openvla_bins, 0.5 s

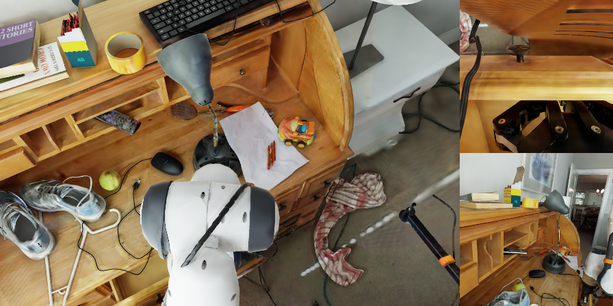R -48 301 1287, -2 45 89, -88 41 -23, 12. Camera 1311, 0 -49 -87

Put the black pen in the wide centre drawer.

128 128 128 128 128 128 0
